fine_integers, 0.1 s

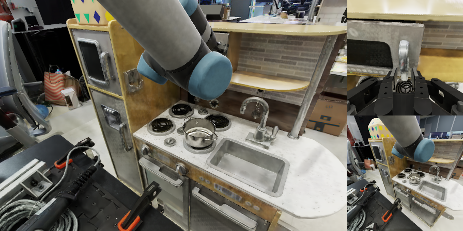R 771 -15 343, 81 12 -57, 14 -99 0, 26. Camera 212 -320 516, 63 56 -54, 64 -77 -4
77077,-1506,34276,-27200,-1918,-14155,2591

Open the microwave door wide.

78915,-1248,32875,-27201,-1899,-14132,2574
